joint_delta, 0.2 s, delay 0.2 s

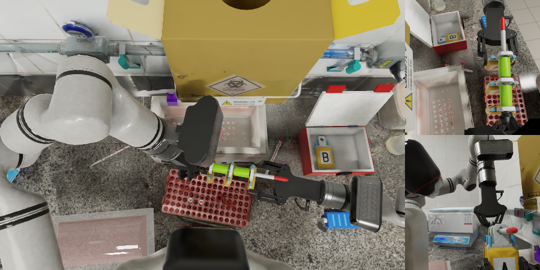R joints -132 -37 -22 -104 41 -83 9, 219 -117 272, 20 98 -5, 98 -20 1, 50. L joints -87 -68 102 88 66 102 -160, 246 9 295, -8 -39 -92, -98 20 0, 8. Camera 149 5 845, 29 0 -96, 1 -100 0

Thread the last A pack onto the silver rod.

R502500500498501502500510 L500500500500500500500492
